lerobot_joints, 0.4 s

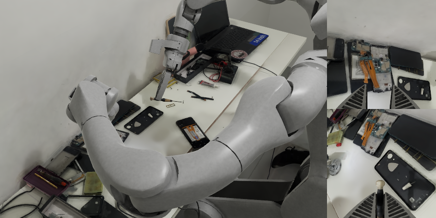R joints 19 -49 -102 -78 87 -56 35, 538 -100 114, 0 60 -80, 61 -63 -47, 11. L joints 14 75 59 -109 -141 42 39, 569 175 160, 42 -42 -80, -1 -89 46, 39. Camera -79 780 926, 43 -64 -63, -83 -55 -1
{"right_j1.pos": 19.2, "right_j2.pos": -48.9, "right_j3.pos": -102.3, "right_j4.pos": -78.4, "right_j5.pos": 87.4, "right_j6.pos": -55.7, "right_j7.pos": 35.5, "right_grip.pos": 9, "left_j1.pos": 14.4, "left_j2.pos": 74.9, "left_j3.pos": 58.6, "left_j4.pos": -109.0, "left_j5.pos": -141.2, "left_j6.pos": 42.4, "left_j7.pos": 39.5, "left_grip.pos": 32}

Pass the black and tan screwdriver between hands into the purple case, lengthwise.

{"right_j1.pos": 13.8, "right_j2.pos": -50.9, "right_j3.pos": -96.4, "right_j4.pos": -79.7, "right_j5.pos": 118.8, "right_j6.pos": -57.5, "right_j7.pos": 7.5, "right_grip.pos": 3, "left_j1.pos": 24.0, "left_j2.pos": 75.2, "left_j3.pos": 51.9, "left_j4.pos": -115.9, "left_j5.pos": -143.7, "left_j6.pos": 34.8, "left_j7.pos": 37.4, "left_grip.pos": 34}
